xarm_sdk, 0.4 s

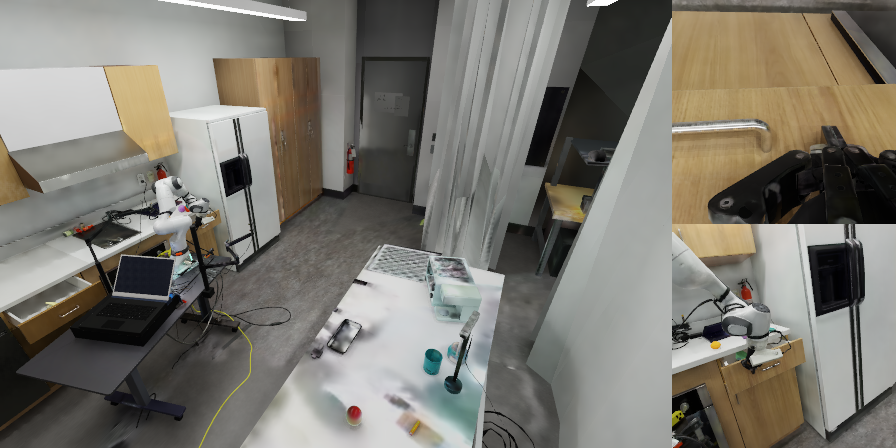R 230 -510 98, 45 5 -89, 16 98 14, 0. Camera -1600 1720 1543, 19 -86 -48, -98 -21 0
arm.set_servo_cartesian([230.4, -509.5, 98.1, 171.2, 25.9, 167.0])
arm.set_gripper_position(0)

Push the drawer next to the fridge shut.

arm.set_servo_cartesian([307.3, -529.3, 99.8, 173.7, 27.8, 166.2])
arm.set_gripper_position(3)
